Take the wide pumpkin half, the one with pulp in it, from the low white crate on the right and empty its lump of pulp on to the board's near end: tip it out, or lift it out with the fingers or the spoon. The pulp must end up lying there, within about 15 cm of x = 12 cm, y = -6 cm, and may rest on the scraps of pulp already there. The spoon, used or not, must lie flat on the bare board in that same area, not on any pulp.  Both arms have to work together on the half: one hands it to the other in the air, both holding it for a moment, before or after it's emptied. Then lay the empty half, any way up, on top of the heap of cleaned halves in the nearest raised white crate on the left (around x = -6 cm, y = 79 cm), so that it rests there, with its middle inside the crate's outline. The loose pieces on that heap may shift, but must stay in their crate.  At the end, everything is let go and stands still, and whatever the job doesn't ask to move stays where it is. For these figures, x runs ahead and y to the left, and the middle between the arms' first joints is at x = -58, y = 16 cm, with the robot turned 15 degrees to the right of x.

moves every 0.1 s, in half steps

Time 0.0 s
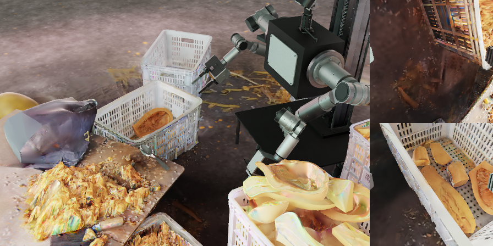C535 R510796757426563477469499595092e623774809 L555797559450585482419447475093e603771629

R489508509506500496500
R478518522513502492500
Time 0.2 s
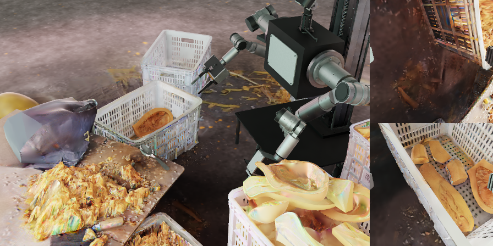C535 R509798759428566479469497595092e619776809 L555797559450585482419447475093e603771629

R454528542523502487488
R437540555532502479488
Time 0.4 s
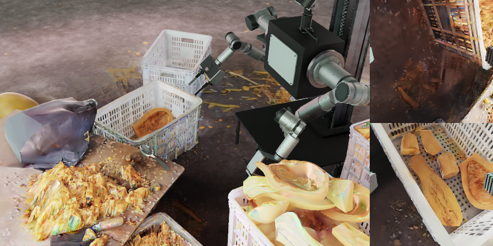C535 R504802763432572486469489594084e607781807 L555797559450585482419447475093e603771629

R426542564537502477485
R422544569540502476489
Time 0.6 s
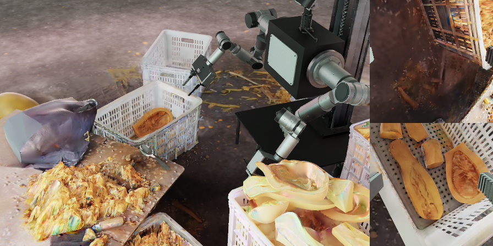C535 R496807770439579498467478592075e590785805 L555797559450585482419447475093e603771629

R420544568540502476485
R422544569540504476488
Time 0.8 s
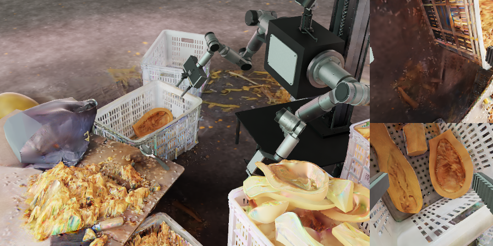C535 R487812777447584511465467588065e576785803 L555797559450585482419447475093e603771629

R424548569540504476486
R426550568537502477489
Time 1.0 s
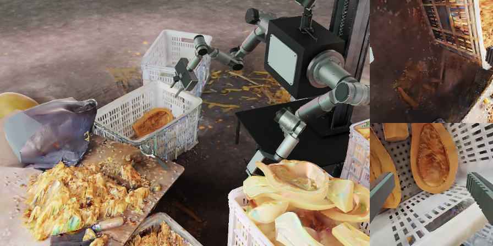C535 R479818784455586524462457582056e565784801 L555797559450585482419447475093e603771629

R436560563527502484491
R446572560518502489494
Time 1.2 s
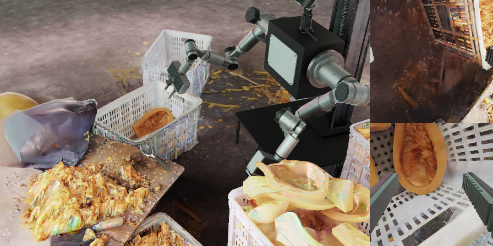C535 R472825790460586532460452578050e560782800 L555797559450585482419447475093e603771629

R461582554511502493500
R471586549504502495500
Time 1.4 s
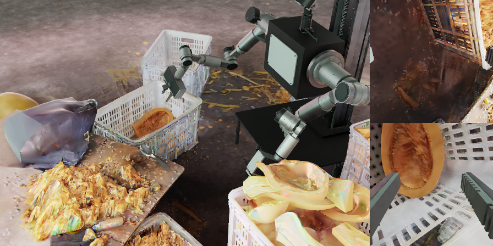C535 R468834796462585535460451577049e559782800 L555797559450585482419447475093e603771629

R480574542
R482562534
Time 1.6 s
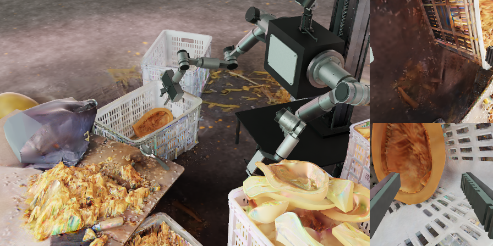C535 R466842800462586535460450577049e559782800 L555797559450585482419447475093e603771629

R487544525
R494528519
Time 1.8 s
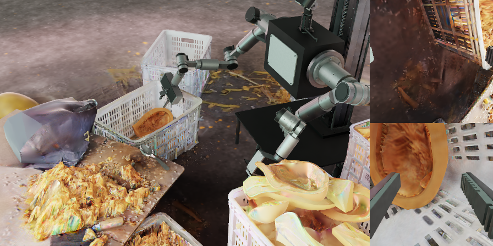C535 R465846802462586535459450577049e559782800 L555797559450585482419447475093e603771629

R499512510
R501502504
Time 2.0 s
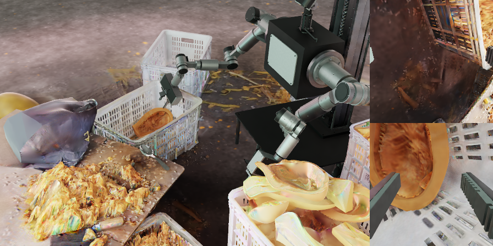C535 R465847802462586535459450577049e559782800 L555797559450585482419447475093e603771629

R501502504
R501502504
R503500505
R503500505
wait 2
R496510507
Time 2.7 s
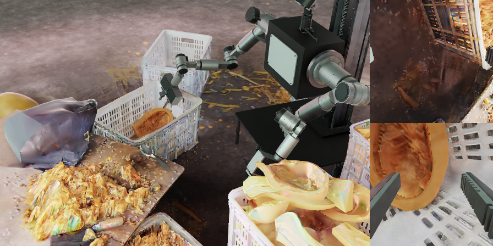C535 R464848803463586536459450577049e559782800 L555797559450585482419447475093e603771629

R492518512
R484534522500502500500
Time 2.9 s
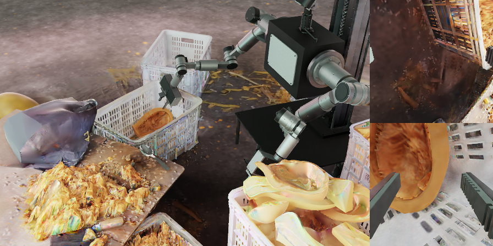C535 R463851805463586536460451577049e558782800 L555797559450585482419447475093e603771629

R476548532502504501500
R473554535502504501500
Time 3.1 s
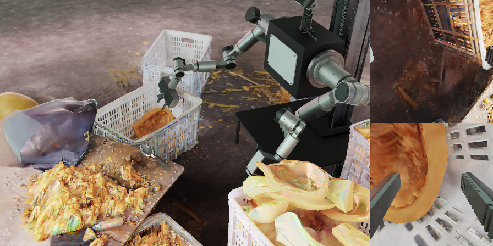C535 R461856809463585537461450577049e556781799 L555797559450585482419447475093e603771629

R473558537500504500500
R476552532
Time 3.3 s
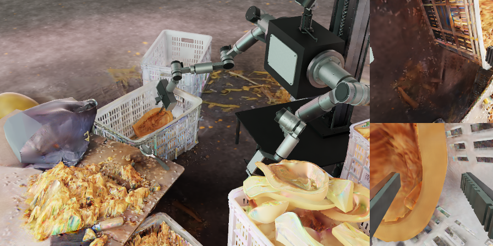C535 R458863813464585537462450578049e553780798 L555797559450585482419447475093e603771629

R482544523
R486534516
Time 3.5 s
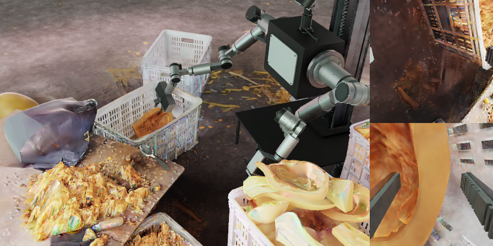C535 R456867815464586537462450578049e551779797 L555797559450585482419447475093e603771629

R490526511
R493516508
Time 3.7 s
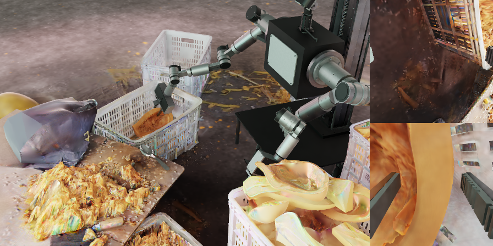C535 R455870816464586537462450578049e549779796 L555797559450585482419447475093e603771629

R494510504
R497504501500500500460
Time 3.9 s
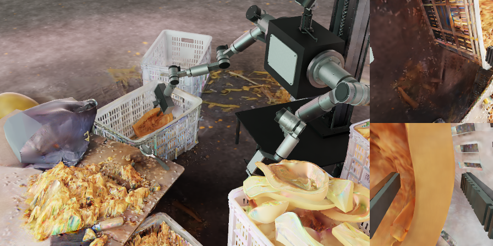C535 R455871817464586537462450578043e548778795 L555797559450585482419447475093e603771629

R500502500500502500460
R500502500500502500462
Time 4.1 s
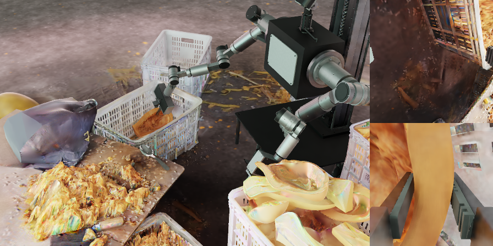C535 R455871817464585538463450578025e548778795 L555797559450585482419447475093e603771629

R500500500500500500476
R500500500500498500476
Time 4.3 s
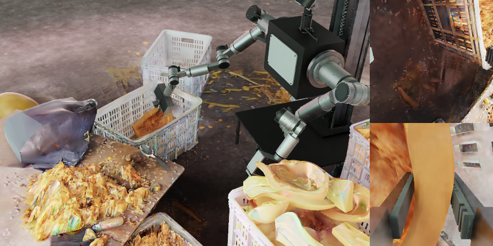C535 R455871817464585538463450578025e548778795 L555797559450585482419447475093e603771629

R500500500500500500476
hold
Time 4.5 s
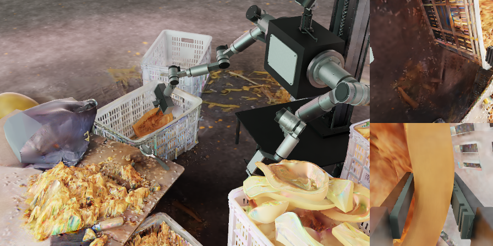C535 R454871817464585538463450578025e548778795 L555797559450585482419447475093e603771629

hold
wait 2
R502488494 L489496501497504501500
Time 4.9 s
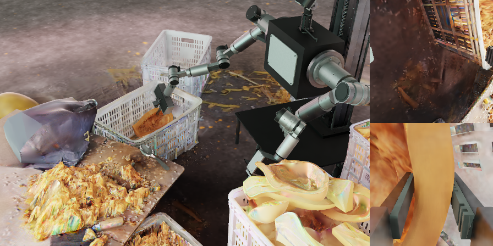C535 R455871817464585538462450578025e548778795 L555797559450585482419447476093e603771629

R504476489 L478494501493508502500
R506454481 L460488501487516502500
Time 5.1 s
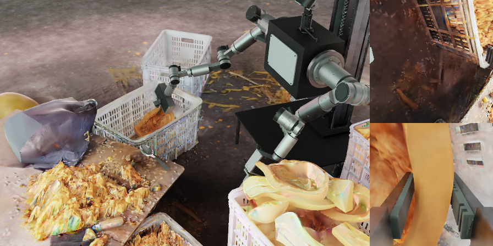C535 R457868814465586538461450577025e550779796 L551796559448583481419445481093e603771628

R506434475 L442482502482522504500e520528473
R508416469496502501490 L430478502477526505492e524536460
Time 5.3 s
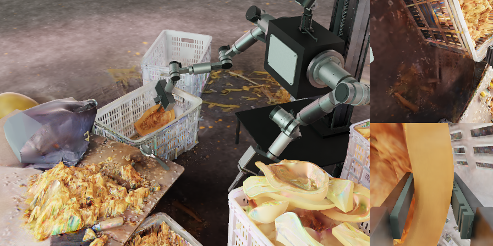C535 R457860811465586537461451578025e552780797 L544793559445581480418443493091e605774626

R509404467493504502490 L423478502473530504492
R508394469489508501490 L418474504473532506493
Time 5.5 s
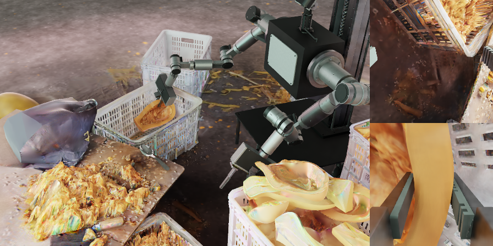C535 R459849807466587535462453580025e552779798 L535791559441578478419441508086e606776623

R509386467484512499490 L416474503473532506495
R506380468483512501490 L419474508473532506494e505520449
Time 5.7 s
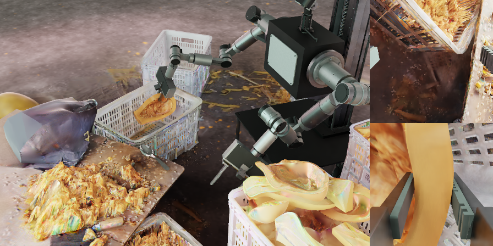C535 R460836804468590531466459584025e550778799 L526788560437574478423441525082e606777619

R505380468482512502490 L422474514473532506495e505520447
R507384462480514502490 L430476519471532505494
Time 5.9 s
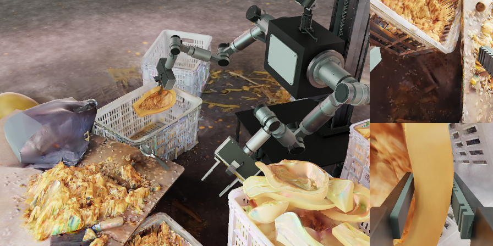C535 R461823800469591526470464588025e547776799 L518785562433571478428444540079e606779614

R508386456479514499490 L436476527469534504495
R510394438477516501490 L444476536469534504495
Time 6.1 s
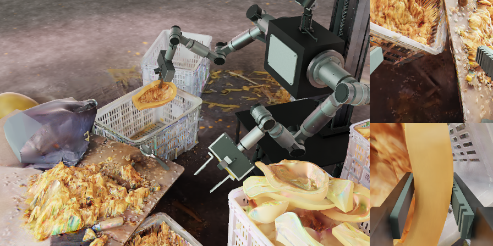C535 R462811795471594521475472593025e541773797 L511782565428567479435448556076e606780611

R511400424472520501490 L450478542469532504500
R514420408468520500490 L456480548470532502495
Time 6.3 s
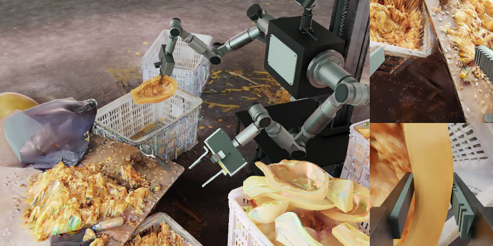C535 R464802786473595513482482597025e536770792 L505780570425563481444455569073e607780609

R515438393466522499490 L464482555470532502500
R516460383466522499490 L471482562470532502495
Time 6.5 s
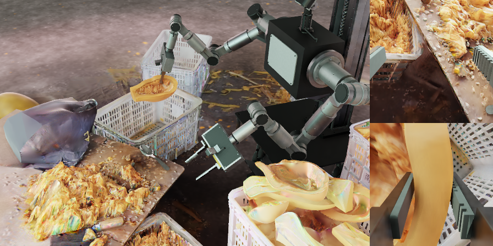C535 R466796774474596503491495599025e533769785 L501778577422560483454463581071e608781607

R516476377466522499490 L475486568470532502500
R519492375466520499490 L479486569468532502500
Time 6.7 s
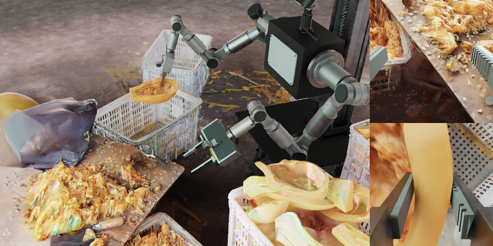C535 R467794761474596493500507600025e533770777 L499776585420558486465473590069e608782606

R520500374466520499490 L479484569468530502500
R520502374467520497490 L476484570469530504495
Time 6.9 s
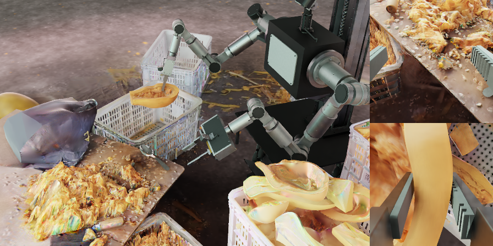C535 R470794747474595483508520598025e535772769 L496774593417555488476484596067e608782604

R517502375467520497490 L478484571470532502495
R519502375466522499490 L479484569468532502495
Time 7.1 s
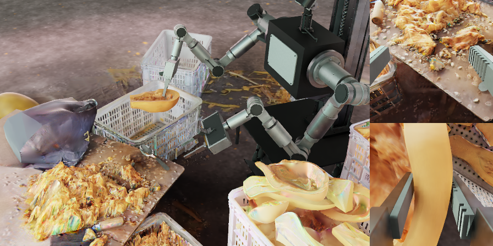C535 R472795734472592474516532593025e539773761 L494773600416553492488496599064e607782602

R520502374466522499490 L476484570468532502500
R520502374466520499490 L478484571470532502500
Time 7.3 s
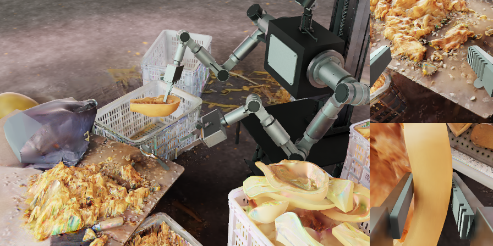C535 R474795720470589465524543587025e545775753 L492771608415552496501509600063e605781600

R520502374466520499490 L479482569469532504500
R521502374466520499490 L477482568467532504494
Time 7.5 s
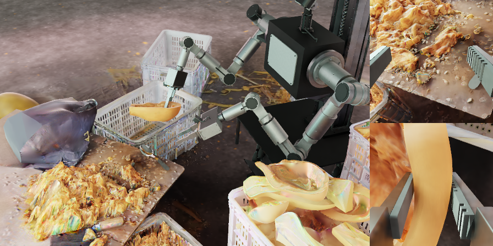C535 R476795707467584456532553578025e552777746 L489769616414551500513521597061e603779598

R521502374466520499490 L476482570468532502495
R520500374466520499490 L476482570470530502495
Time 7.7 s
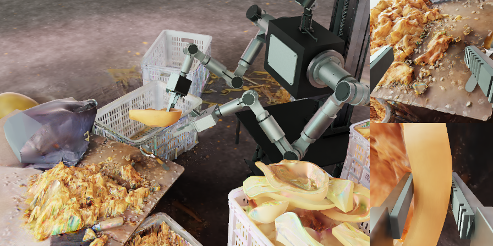C535 R478796693463578449538563568025e561778739 L487768624414551505524533591058e599776596

R519500375466520499490 L478482571470530502500
R521502376466520499490 L479482567470530502500
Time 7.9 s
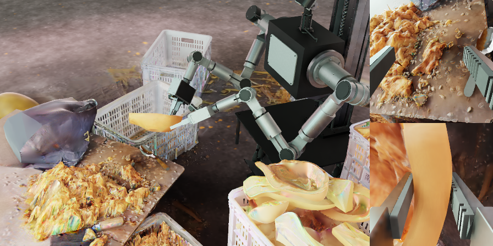C535 R479796680459571443544570556025e570777733 L484766631414551509534544583056e594773595

R521500376467520497490 L478482564472530503500
R518500392471516499490 L482484553476526502500
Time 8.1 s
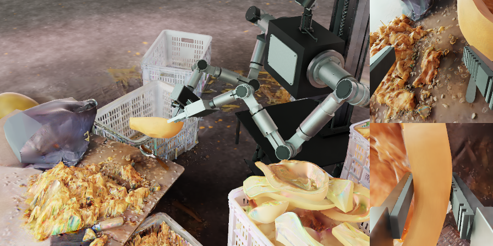C535 R481797667455565438549576544025e578776728 L482765638415551512543552574056e591770595

R516498408475514500490 L485486544480520502500e481482519
R511498436483510501490 L490492530487512502495e491492527
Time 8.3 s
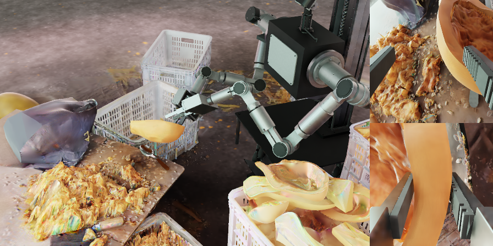C535 R483797659452559435551579535025e584775726 L481763643416552515547558567055e589768596

R507498460489506501490e513504504 L495494521494508500495
R502498482496504501490e501508511 L499496510
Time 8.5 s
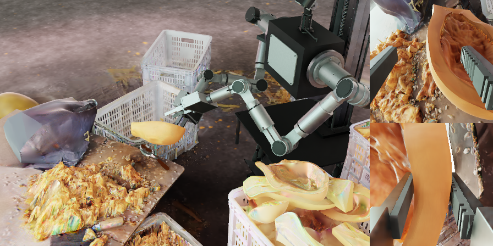C535 R484797655451558435552580531025e585775726 L480763644416552516549559564052e588767597

R499498496
R498496499
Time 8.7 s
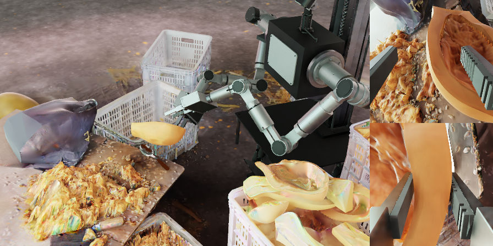C535 R484797655451558435552580531025e585775726 L480763644416552516549559564052e588767597

R498496499
R498496499
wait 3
L492508499
L485514501501498503500
